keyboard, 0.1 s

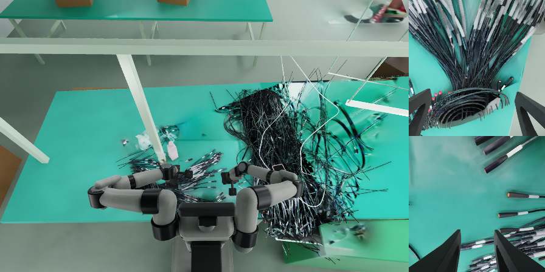R 164 1287 530, -15 98 10, -98 -14 -13, 34. L -146 1162 476, 3 100 -4, -1 -4 -100, 89. Camera 1374, 2 83 56, 100 -2 0

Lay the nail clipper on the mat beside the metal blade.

R> d19 f1 s16 q6 l2
